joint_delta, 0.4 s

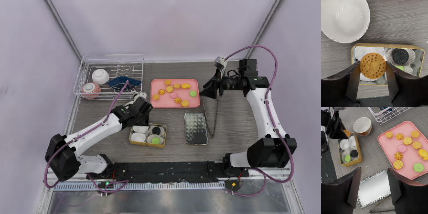R joints -2 79 78 -50 -62 -33, 306 -176 282, 33 88 -36, 88 -42 -22, 50. L joints -45 74 55 -43 -20 -33, 232 132 123, 56 -7 -82, -11 -99 1, 47. Camera -169 15 944, 50 1 -86, -1 -100 -2

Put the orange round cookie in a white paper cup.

R500500500500500500499 L453426431472487474488
